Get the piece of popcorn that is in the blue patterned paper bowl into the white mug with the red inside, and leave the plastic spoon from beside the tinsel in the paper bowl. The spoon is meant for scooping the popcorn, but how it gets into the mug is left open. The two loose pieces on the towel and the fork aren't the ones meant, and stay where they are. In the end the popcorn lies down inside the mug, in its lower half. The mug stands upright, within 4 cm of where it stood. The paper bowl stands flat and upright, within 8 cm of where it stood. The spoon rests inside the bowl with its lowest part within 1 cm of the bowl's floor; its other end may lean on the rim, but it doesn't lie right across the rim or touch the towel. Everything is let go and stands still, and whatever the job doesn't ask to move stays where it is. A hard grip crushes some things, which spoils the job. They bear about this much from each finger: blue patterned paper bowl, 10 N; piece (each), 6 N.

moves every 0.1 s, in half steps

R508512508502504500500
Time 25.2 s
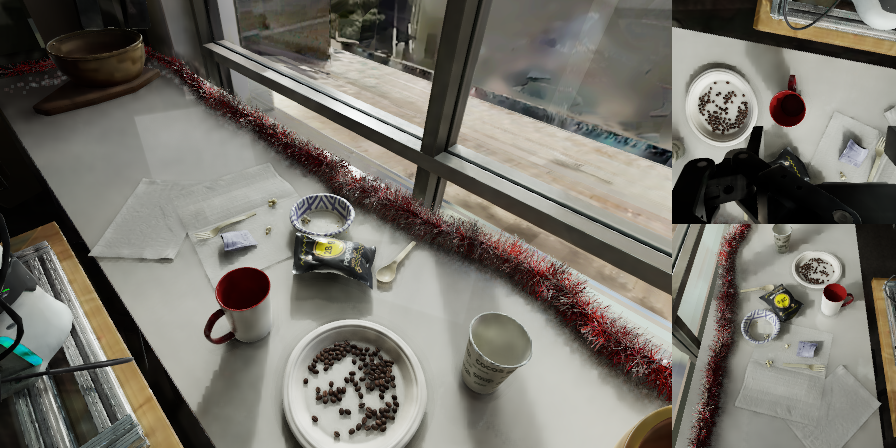C542 R446529353501596470419518556088e354472299

R514524516502508500500
R534556538506520500460
R553586555508530500460
R573618575512542502460
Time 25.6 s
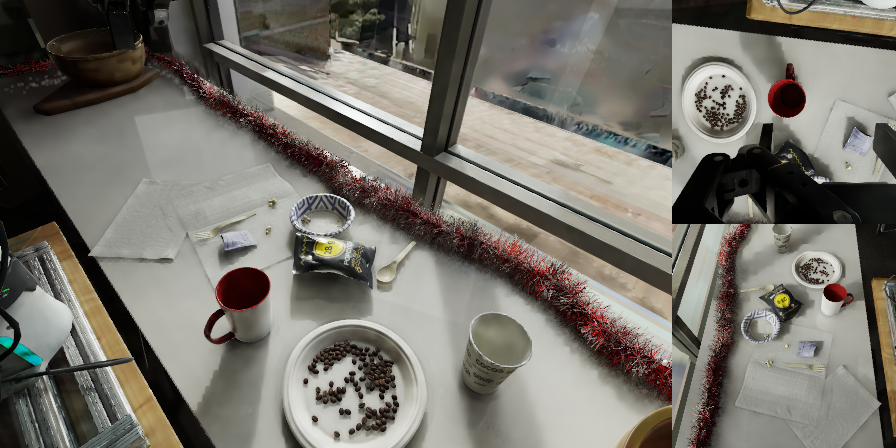C542 R451537359500596473424518563070e358469303

R585640585512550502460
R593652591514554502463
R597654595514556502474
R599654597512558500484
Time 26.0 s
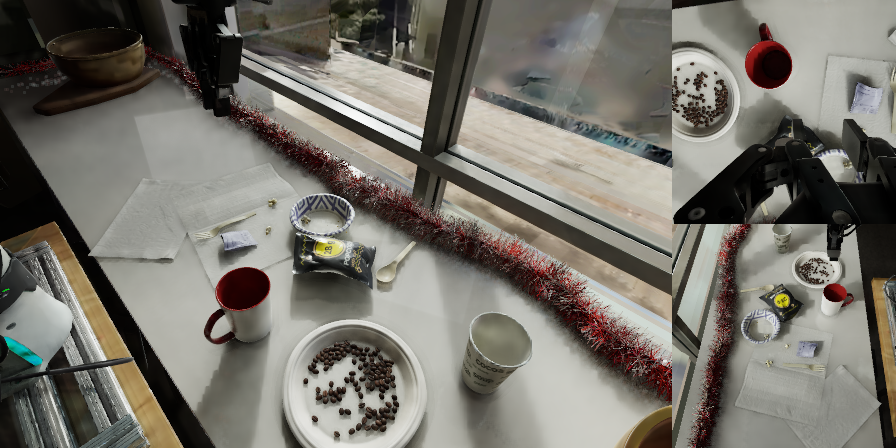C542 R464559372496598481442513581031e373463316

R601652597512558498494
R603648599512558498500
R605646601512556496500
R607646603512556496500
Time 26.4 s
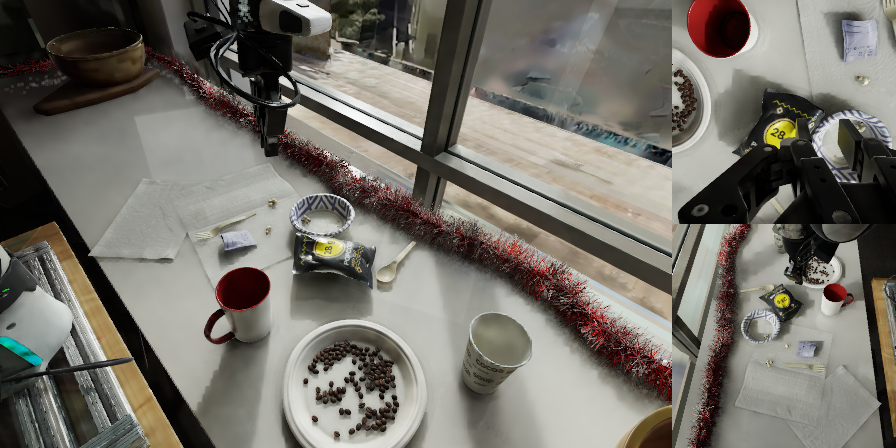C542 R477582386494599490467508594028e394462331

R609648605510556494500
R609652607510556494500
R609654609510556494500
R601644603508550494500
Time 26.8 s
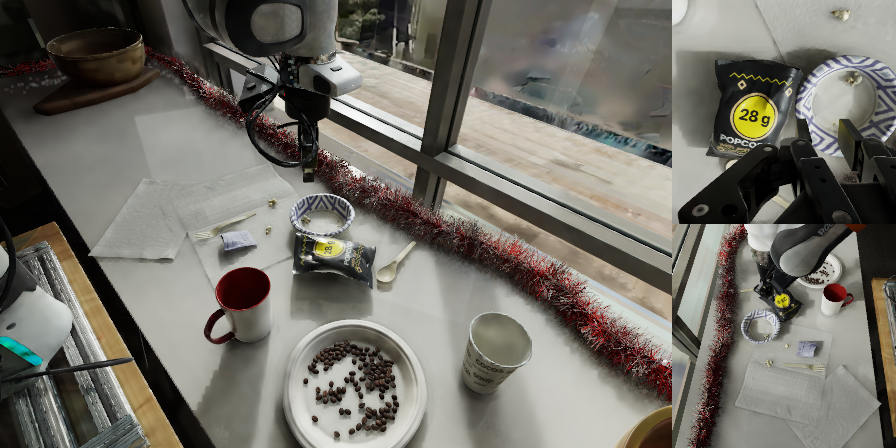C542 R491604400497600496494504600028e414469346

R595632595508546494500
R575600577506536494500
R559570563504528496500
R539536541504518498500
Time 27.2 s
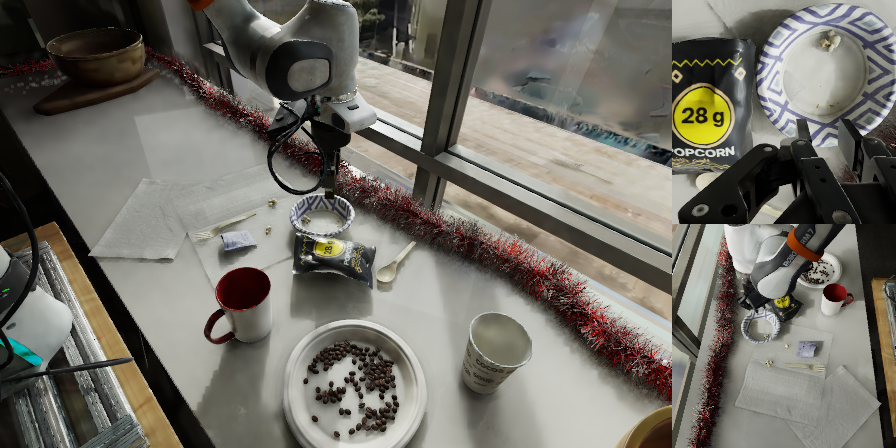C542 R501621410499600499510501599028e427479357

R526512528502510498500
R518498516502506498500
R512494510
R508496508
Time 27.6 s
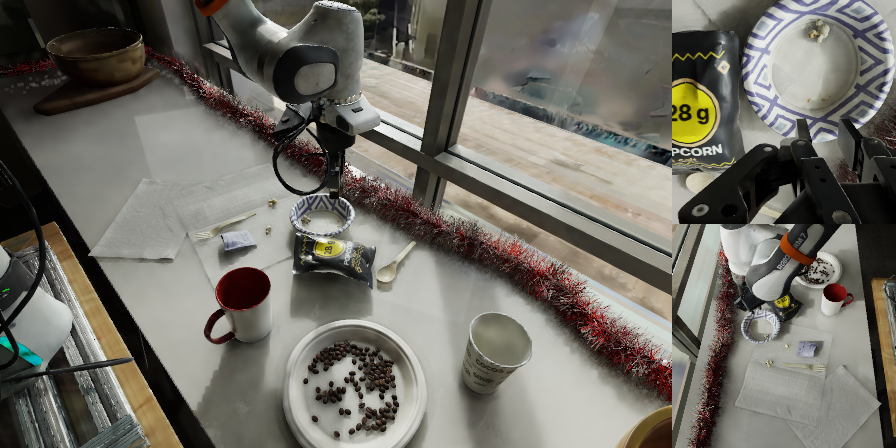C542 R503622412500600499512501599028e429481358

R506496506
R504498504
R504500504
hold
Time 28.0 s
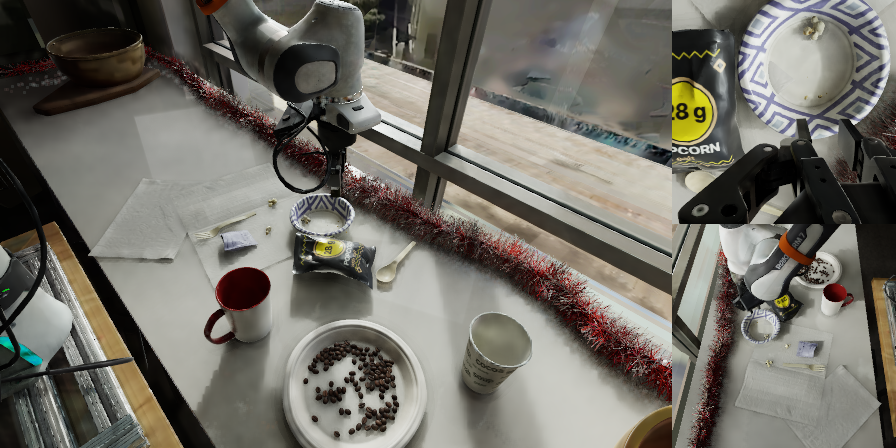C542 R503621412500600500514500599028e429481359

hold
hold
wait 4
R490508500500502500500
R480516502500504500500
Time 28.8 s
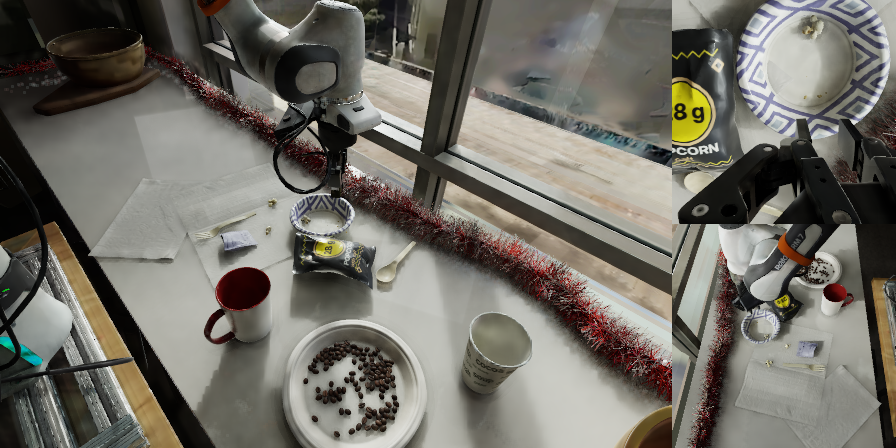C542 R503622413500600500514500599028e429482360

R456540507500510500500
R436560509500514500500
R422578507500516500500
R416586505500516500500
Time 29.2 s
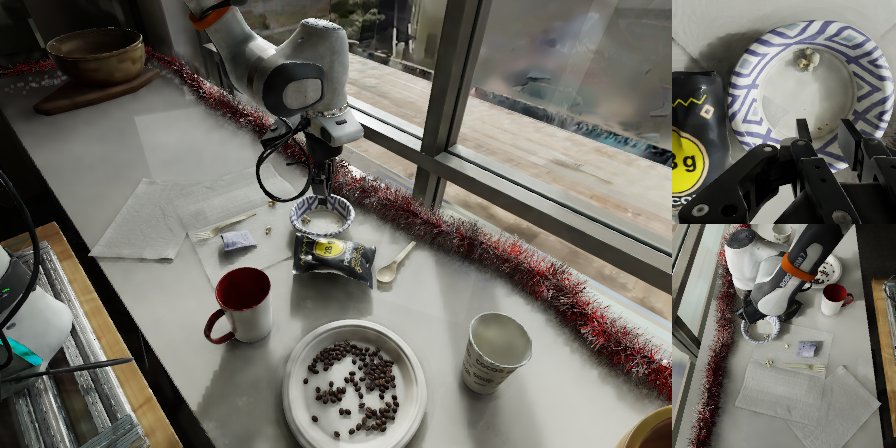C542 R495630415499600499521501598028e429484363

R434576501500514498500
R454562499500510498500
R476540494502506498500
R490524494
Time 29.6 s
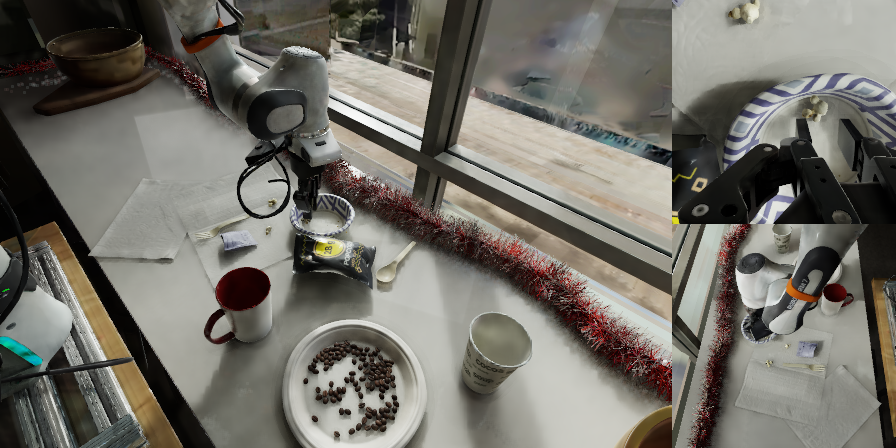C542 R488640416499600499525501597028e430487367

R496510492
R496502494
R496498494
R494496496
R494496496
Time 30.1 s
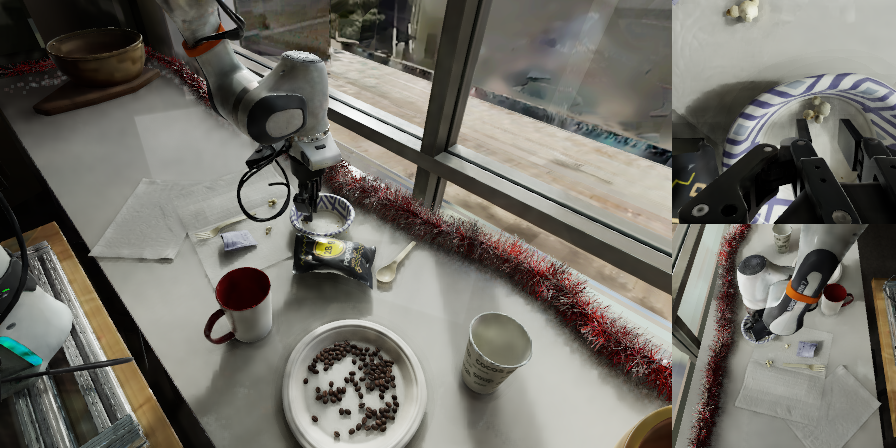C542 R488641416500600499526501597028e431488368

R494496494
R494496494
R494496496
R496494498
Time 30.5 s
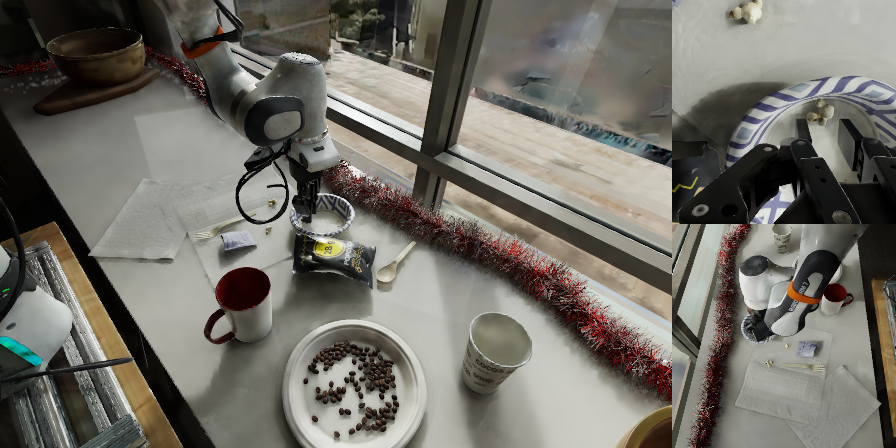C542 R488642415500600500526500597028e431488368

R498492498
R498492500
R498494500
R498496500
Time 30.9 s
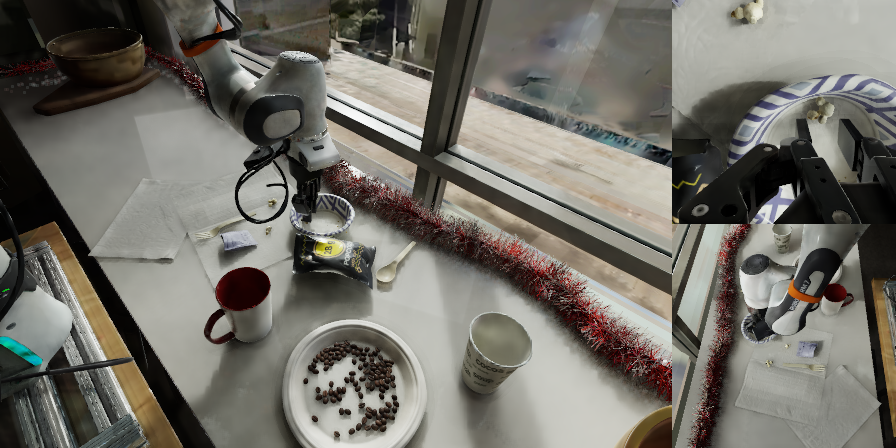C542 R488641415500600500526500596028e430488367

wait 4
R500504500
R500508500
R500516502
R500522502498498500500
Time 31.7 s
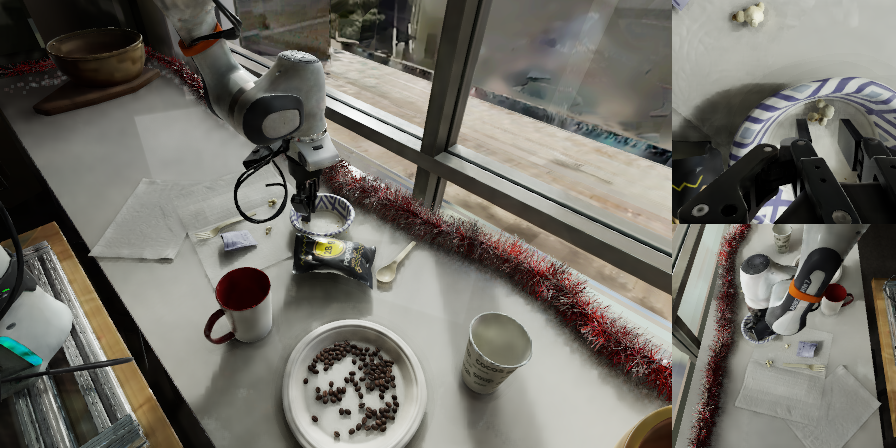C542 R487641415500600500526500596028e430487367

R500528502
R502532502
R504530504
R508526506
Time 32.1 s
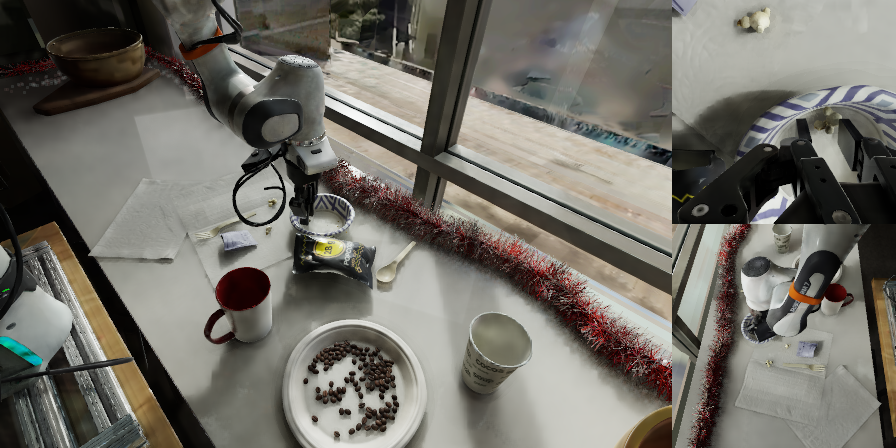C542 R486643414499600499526501597028e431488368

R510520508
R512518510
R512516510
R512516510
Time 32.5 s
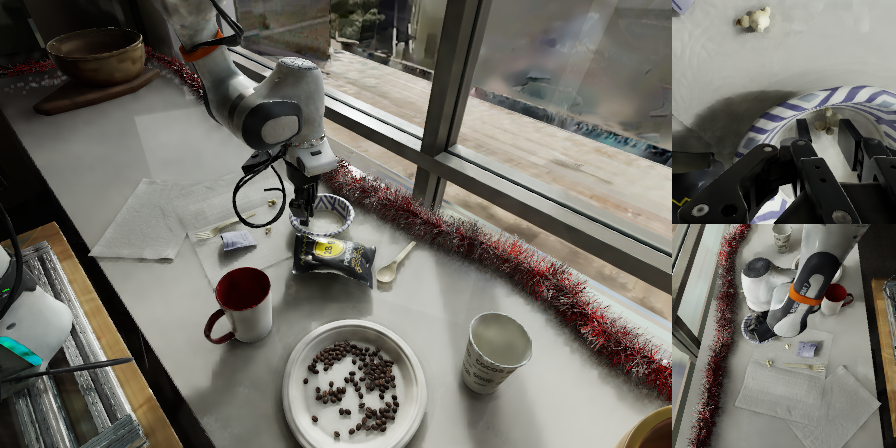C542 R486644414499600499526501597028e431489368

R510514508500498498491
R508512508500498498491
R506506506500498500493
R504502504
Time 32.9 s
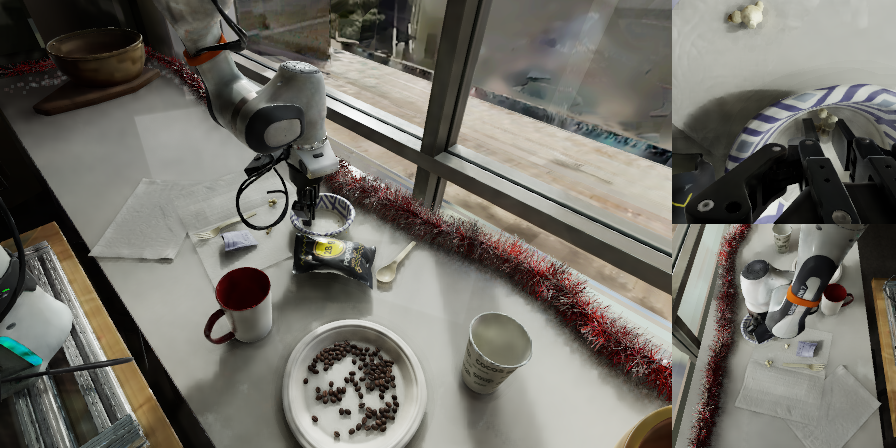C542 R488645415500600500526500597019e432490369

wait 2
R496500496
R496500496
R496500496
R496500496
R496496496
R496494496
R496478496
R496462496
R498432494
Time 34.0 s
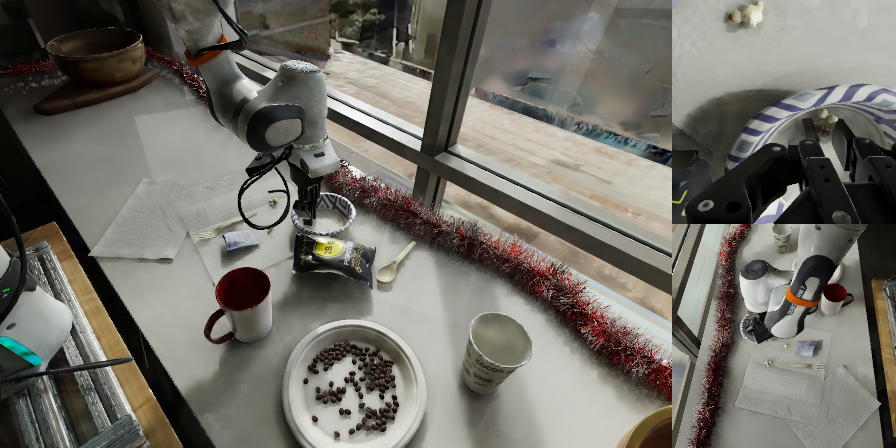C542 R488645416500600500525500597019e432490368

R500404492
R506388484
R508384472
R508404462
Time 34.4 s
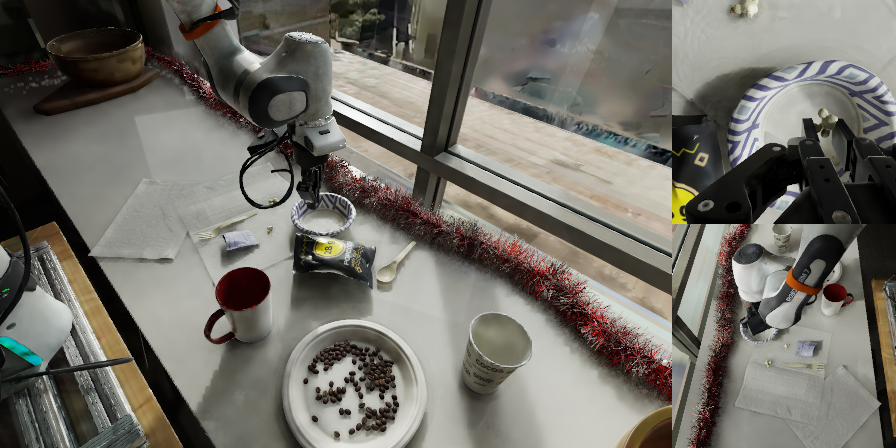C542 R491632416500600500525500597019e428484365

R505426458
R498454464
R494472470
R490482476
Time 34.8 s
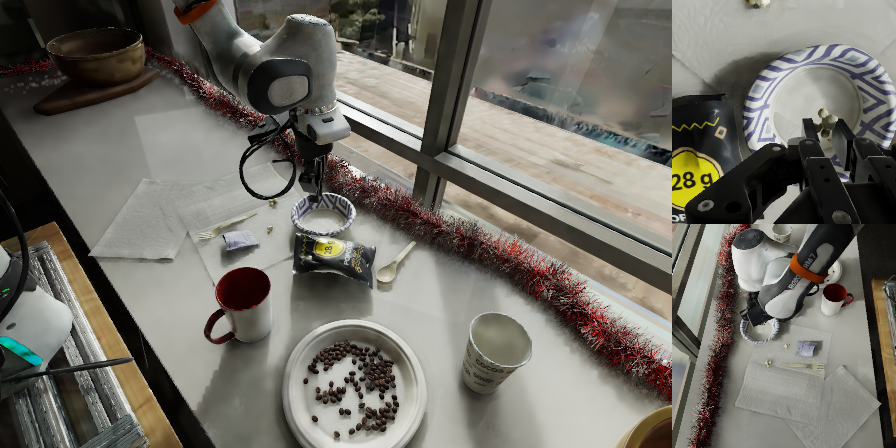C542 R492627414500600500525500597019e426480361

R490484480
R492484482
R494482484
R496482486
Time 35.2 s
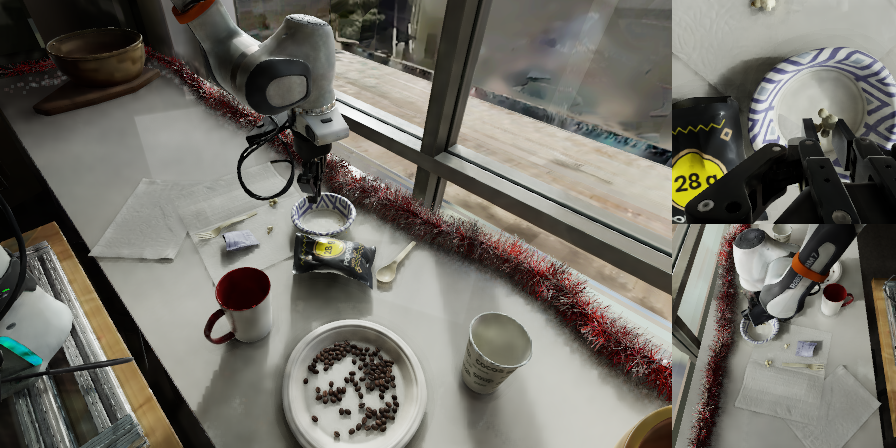C542 R491626413499600500525500597019e425480361

R498486488
R498492492
R498498496
hold
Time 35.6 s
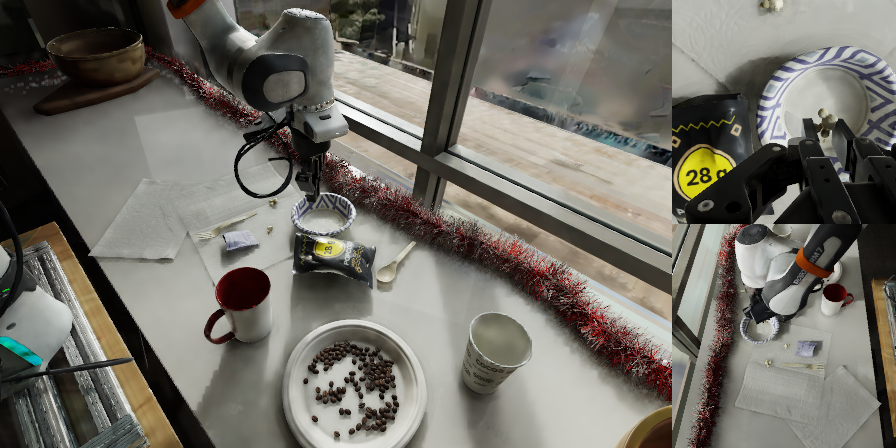C542 R491624411499600500525501597019e424478359

R500504502
R502504504
R502504504
R502504504
R502504504
R502502504
R502502504
R502502504
R512500496500506498500
R520496488500510498500
R546490463500528498500
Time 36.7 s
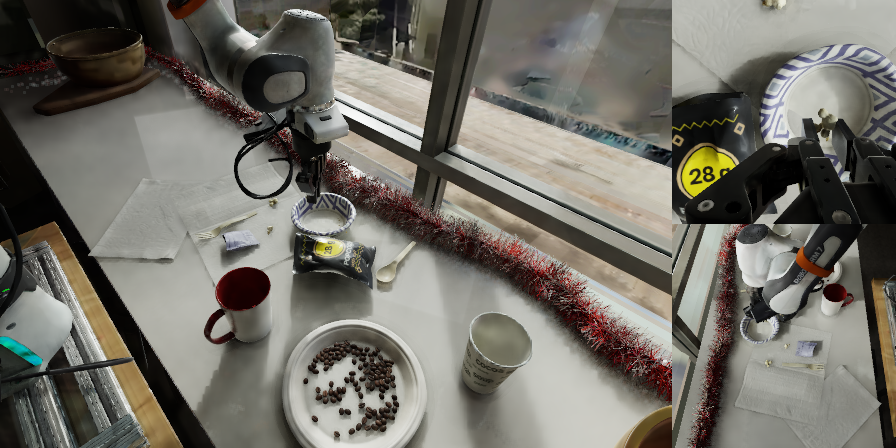C542 R492624410500600499527501596019e424478359

R567484443500542500500
R593482419502560500500
R607484403502572502500
R617492394502580502500
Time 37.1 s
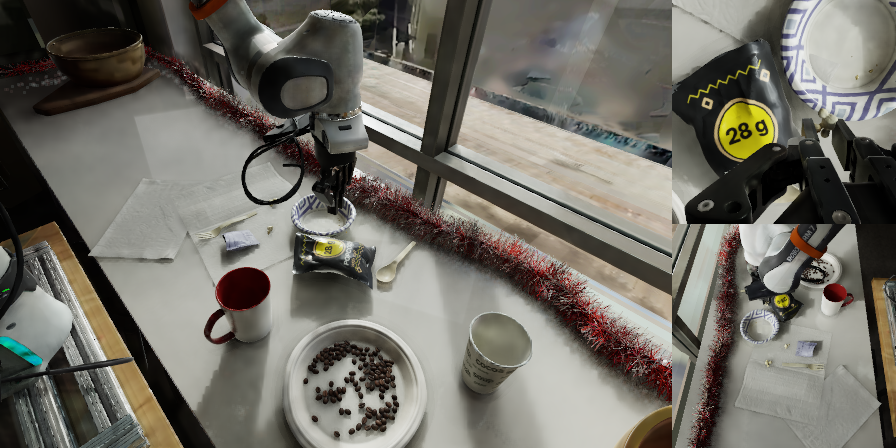C542 R505622396501600499552501585019e427478356

R623504392502584502500
R621516398502584502500
R619526404502582502500
R601544427502570502500
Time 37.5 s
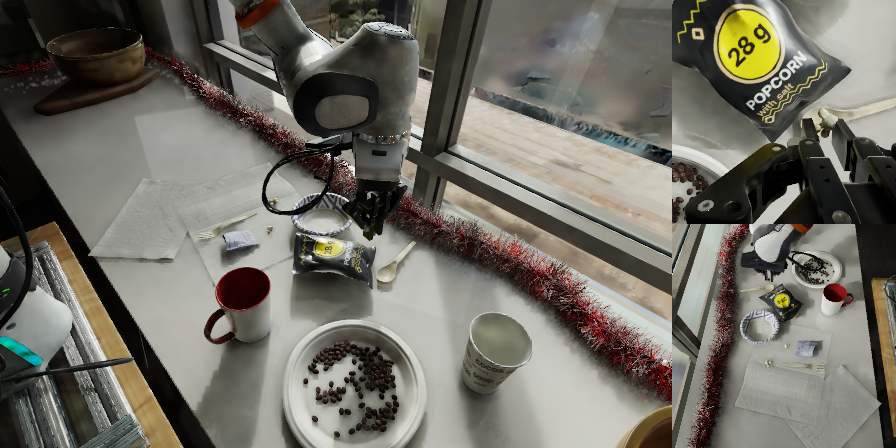C542 R522622378500600499581500558019e433482354

R585556445502558502500
R556570473502538502500
R536576494502524502500
R522564508502516500500
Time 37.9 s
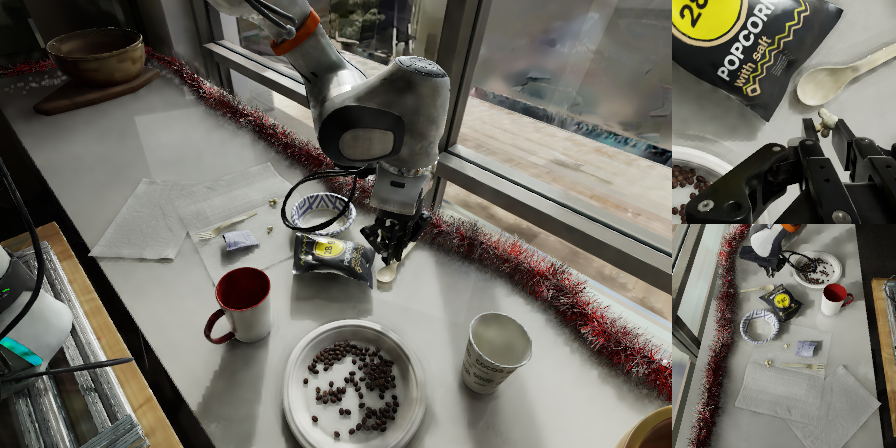C542 R529630370499600499590502543019e440489355

R518550514502512498500
R518532516504508498500
R516518514504508498500
R516508514504508496500
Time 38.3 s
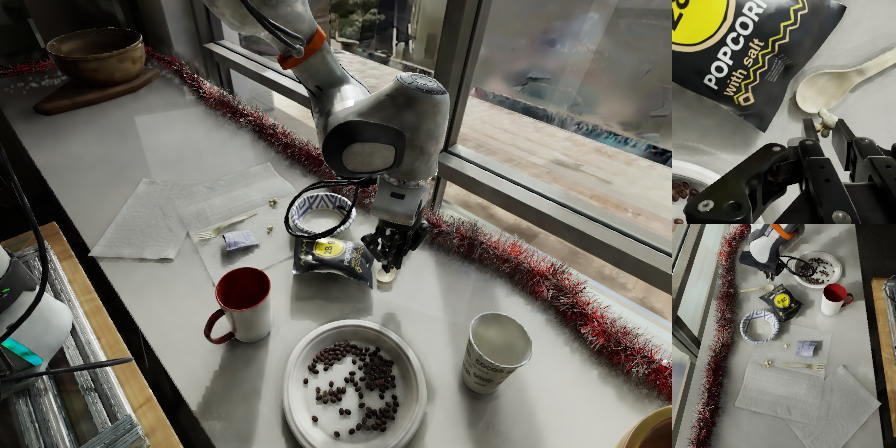C542 R530635371498600498591503542019e443492356

R514506512504506496500
R512506512504506496500
R510506510504506498500
R508506510504506498500
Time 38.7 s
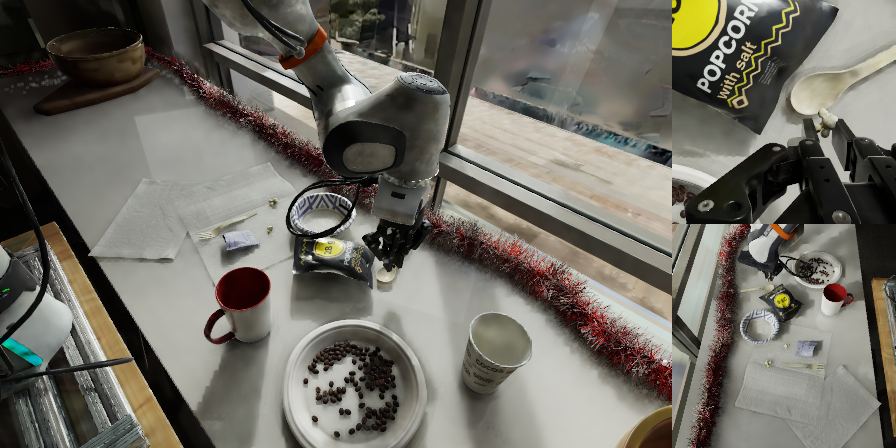C542 R530635372499600499591501540019e443493356

R508506506
R506504502
hold
hold
